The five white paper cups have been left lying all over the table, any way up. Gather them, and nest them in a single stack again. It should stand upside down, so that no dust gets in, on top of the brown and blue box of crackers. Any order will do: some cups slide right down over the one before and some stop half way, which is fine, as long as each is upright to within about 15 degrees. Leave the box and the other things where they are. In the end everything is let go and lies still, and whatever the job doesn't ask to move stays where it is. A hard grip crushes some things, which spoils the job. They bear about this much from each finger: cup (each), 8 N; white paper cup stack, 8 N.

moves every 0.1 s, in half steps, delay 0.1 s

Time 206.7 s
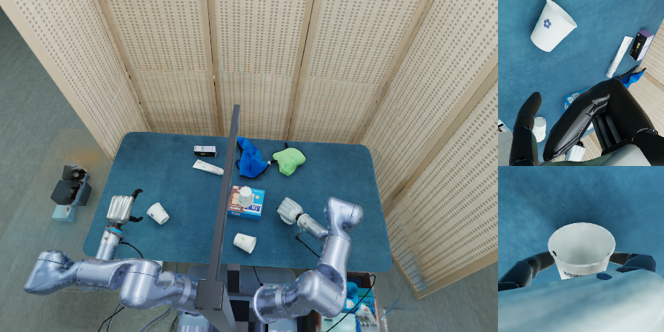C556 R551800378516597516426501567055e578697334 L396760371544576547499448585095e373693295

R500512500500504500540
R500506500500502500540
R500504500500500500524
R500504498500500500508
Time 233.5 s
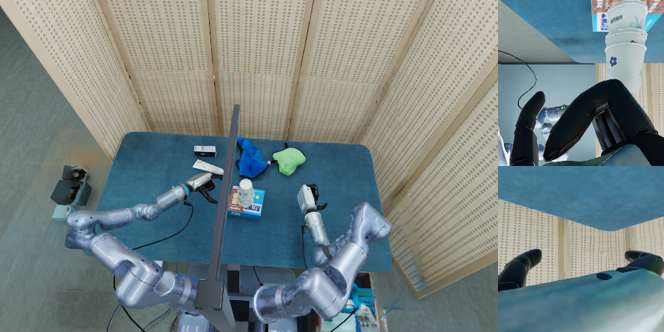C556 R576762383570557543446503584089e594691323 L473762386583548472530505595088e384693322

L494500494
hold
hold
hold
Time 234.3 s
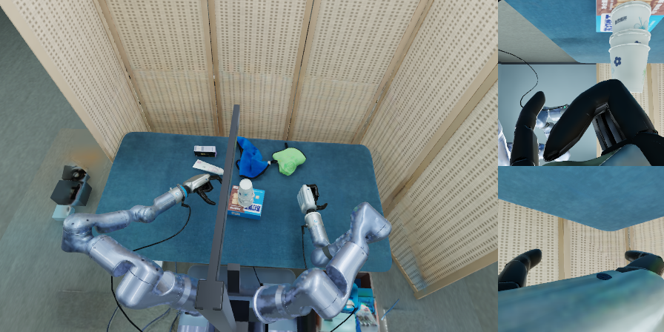C556 R576762383570557543446503584089e594691323 L472761385583548472530505595088e383693320

hold
hold
hold
hold
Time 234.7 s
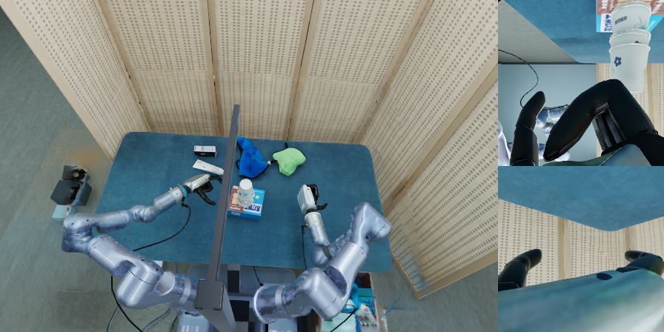C556 R576762383570557543446503584089e594691323 L472762385583548472530505595088e383693320

hold
hold
hold
hold
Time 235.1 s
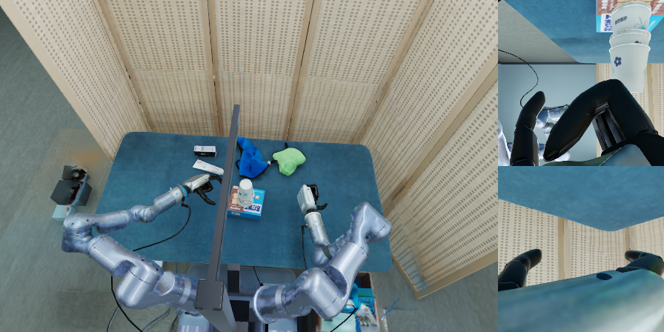C556 R576762383570557543446503584089e594691323 L472762385583548472530505595088e383693320

done
